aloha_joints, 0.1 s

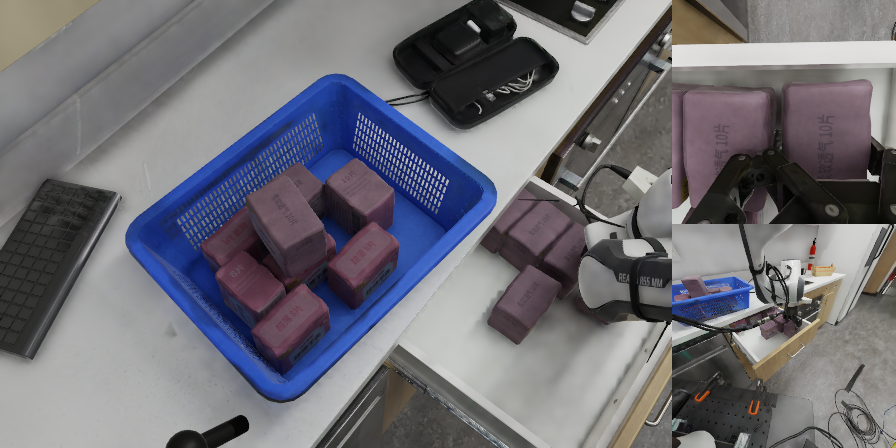R joints -37 37 17 -117 -27 157 -141, 578 -197 -99, 9 -6 -99, -62 -78 -1, 63. Camera 146 204 851, 49 5 -87, 3 -100 -4
[-0.647, 0.642, 0.301, -2.043, -0.479, 2.736, -2.452, 0.78]

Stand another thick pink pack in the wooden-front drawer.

[-0.646, 0.640, 0.299, -2.050, -0.481, 2.741, -2.450, 0.93]
